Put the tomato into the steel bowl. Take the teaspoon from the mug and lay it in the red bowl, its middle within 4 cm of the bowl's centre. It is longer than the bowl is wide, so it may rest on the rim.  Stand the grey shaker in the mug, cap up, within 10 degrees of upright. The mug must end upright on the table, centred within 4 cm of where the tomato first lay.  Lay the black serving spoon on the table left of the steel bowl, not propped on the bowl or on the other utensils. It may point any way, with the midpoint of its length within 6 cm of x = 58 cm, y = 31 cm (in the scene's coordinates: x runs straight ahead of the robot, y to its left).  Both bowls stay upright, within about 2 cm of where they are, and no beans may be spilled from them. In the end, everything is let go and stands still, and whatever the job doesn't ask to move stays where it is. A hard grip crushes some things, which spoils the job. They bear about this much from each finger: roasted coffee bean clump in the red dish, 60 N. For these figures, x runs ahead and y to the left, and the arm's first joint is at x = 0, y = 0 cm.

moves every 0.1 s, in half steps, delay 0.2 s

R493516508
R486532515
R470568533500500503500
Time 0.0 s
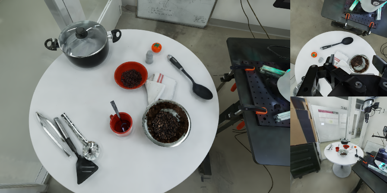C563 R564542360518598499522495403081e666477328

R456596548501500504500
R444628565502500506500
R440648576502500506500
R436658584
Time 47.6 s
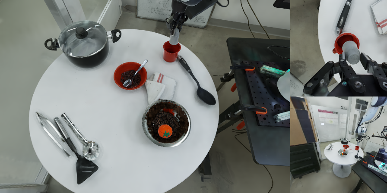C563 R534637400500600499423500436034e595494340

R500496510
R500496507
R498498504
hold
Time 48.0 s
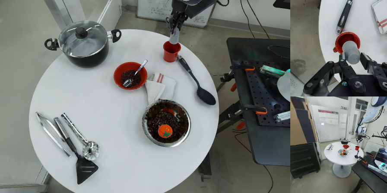C563 R534636402500600500424500435034e596493340

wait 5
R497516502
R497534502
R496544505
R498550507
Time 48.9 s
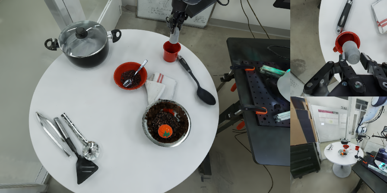C563 R534637401500600500424500435034e595494341

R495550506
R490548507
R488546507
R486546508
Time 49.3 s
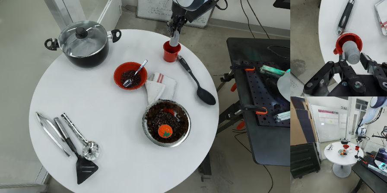C563 R535642401501600500425501434034e593496342

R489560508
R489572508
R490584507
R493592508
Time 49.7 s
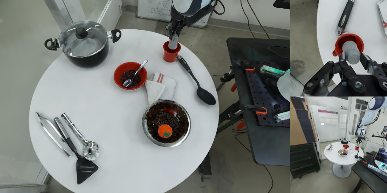C563 R534648401500600500425500434034e590500344

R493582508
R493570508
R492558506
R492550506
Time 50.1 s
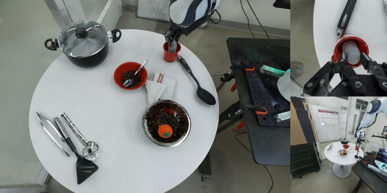C563 R535659401501600500425501434034e585506347

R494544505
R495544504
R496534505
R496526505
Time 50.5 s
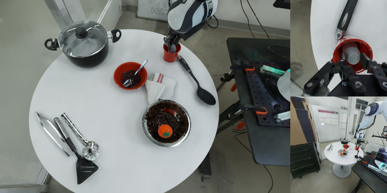C563 R535664401501600500425501434034e583509348

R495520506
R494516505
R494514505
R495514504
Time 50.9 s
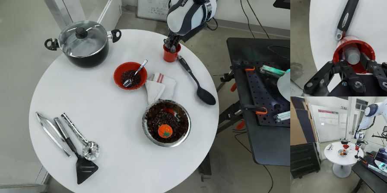C563 R534665401500600500424500435034e582511349

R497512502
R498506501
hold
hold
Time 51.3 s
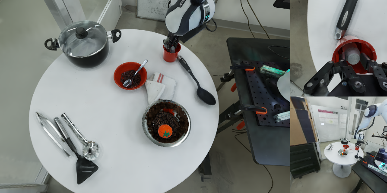C563 R534667402500600500424500435034e581512349

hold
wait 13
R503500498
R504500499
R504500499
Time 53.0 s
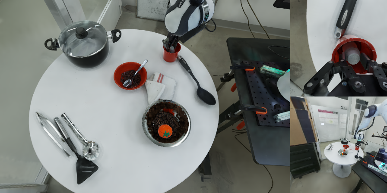C563 R534667402500600500424500435034e581512349

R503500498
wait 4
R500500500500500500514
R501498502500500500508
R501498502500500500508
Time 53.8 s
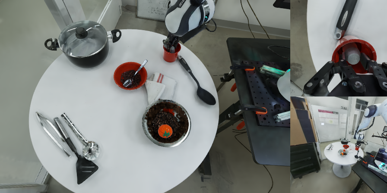C563 R534666401500600500424500435034e581512349

hold
R501482502
R501466502
R500438500
